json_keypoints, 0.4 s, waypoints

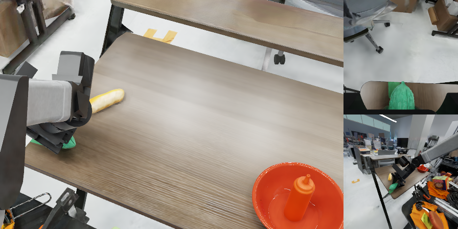R 458 269 24, 10 72 -69, 98 7 21, 39. Camera 98 -190 698, 58 31 -75, 47 -88 0
{"arm": {"points": [446.4, 182.8, 106.4, 429.5, 266.9, 17.4, 487.2, 270.9, 29.9]}}

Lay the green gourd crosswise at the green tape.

{"arm": {"points": [446.4, 183.0, 112.3, 415.3, 266.4, 20.6, 501.0, 272.3, 39.0]}}
